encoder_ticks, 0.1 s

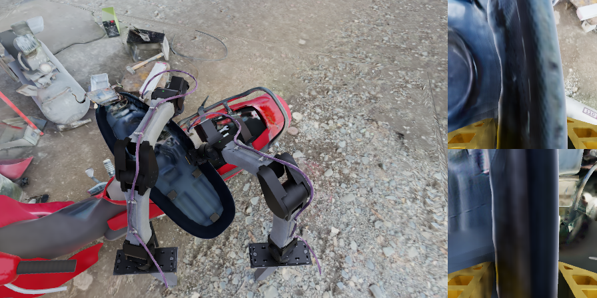R joints 35 101 70 -21 -9 0, 356 58 706, 40 48 -78, 66 -74 -12, 40. L joints -15 122 115 -63 -37 -67, 492 200 771, 42 51 -75, 83 -55 10, 40. Camera -171 -18 1530, 55 -4 -83, -5 -100 1
2451,3200,2845,1808,1944,2043,40,1876,3436,3359,1334,1622,1287,40

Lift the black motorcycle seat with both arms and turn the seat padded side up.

2487,3160,2933,1735,2025,1880,0,1921,3268,3257,1343,1649,1162,0
